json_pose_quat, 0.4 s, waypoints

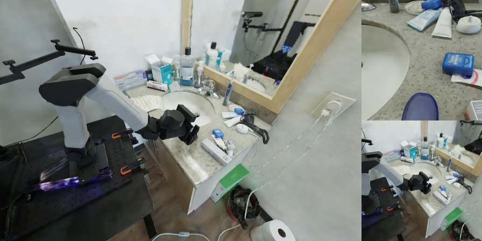R 462 -130 24, 91 7 -41, 7 -100 -2, 62. Camera 196 -449 518, 38 61 -70, 85 -52 1
{"arm": {"position": [0.462, -0.130, 0.024], "rotation": [0.027, -0.840, -0.027, -0.541], "gripper": 0.062}}

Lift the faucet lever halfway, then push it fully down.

{"arm": {"position": [0.449, -0.129, 0.106], "rotation": [0.019, -0.827, -0.035, -0.561]}}
